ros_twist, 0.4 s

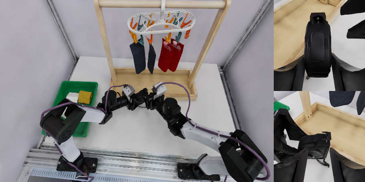R 330 -40 197, 81 57 -13, 57 -82 -1, 41. L 350 10 128, 54 -83 -15, -83 -55 4, 44. Camera -107 -13 889, 56 4 -83, 6 -100 -1

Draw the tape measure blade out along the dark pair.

right_twist: {linear: {x: 0.008, y: 0.006, z: -0.002}, angular: {x: 0.00, y: 0.00, z: 0.00}}
right_gripper: {position: 0.042}
left_twist: {linear: {x: 0.001, y: 0.022, z: -0.005}, angular: {x: 0.00, y: 0.01, z: 0.03}}
left_gripper: {position: 0.000}
